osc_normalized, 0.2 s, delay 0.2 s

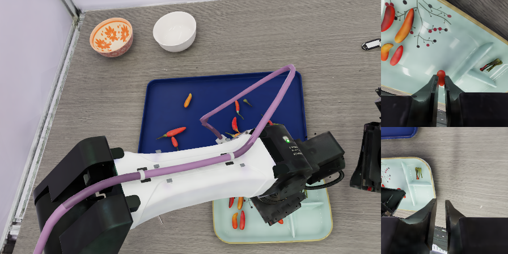R 207 -143 103, 36 26 -90, -1 -96 -28, 12. L 164 -6 31, 13 11 -98, 57 -82 -2, 9. Camera 0 0 704, 44 22 -87, 10 -97 -20

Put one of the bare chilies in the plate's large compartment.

[0.000, 0.000, 0.000, 0.000, 0.000, 0.000, 0.72, 0.001, 0.002, 0.016, 0.000, 0.000, 0.000, 0.44]
